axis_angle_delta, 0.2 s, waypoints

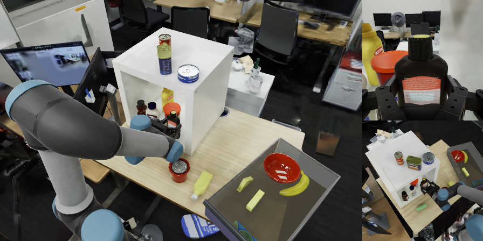R 553 62 152, 97 -8 -22, -9 -100 -3, 65. Camera -135 -339 975, 62 32 -71, 46 -89 0

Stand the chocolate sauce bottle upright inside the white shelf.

position: 0.6 0.5 -0.4; rotation: -0.27 -0.91 0.31 2.9; gripper: 2.5
